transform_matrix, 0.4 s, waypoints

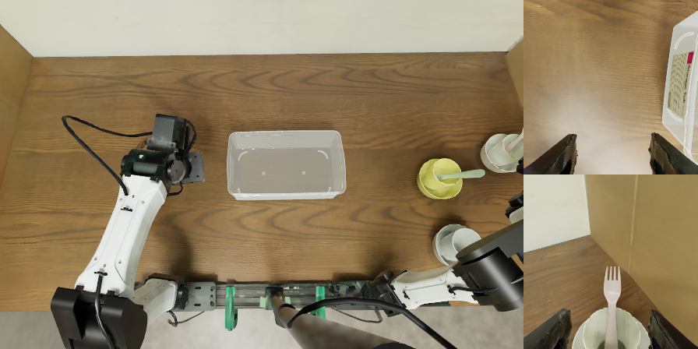R 333 -648 214, 85 -45 -26, -47 -88 -1, 46. L 297 208 172, 33 -4 -94, 10 -99 8, 46. Camera 33 30 922, 32 0 -95, -1 -100 0
right matrix: 0.222 -0.472 0.853 0.333 -0.133 -0.881 -0.453 -0.648 0.966 -0.013 -0.259 0.214; gripper: 0.046
left matrix: 0.940 0.098 0.328 0.297 0.117 -0.992 -0.039 0.208 0.322 0.075 -0.944 0.172; gripper: 0.046

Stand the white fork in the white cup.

done
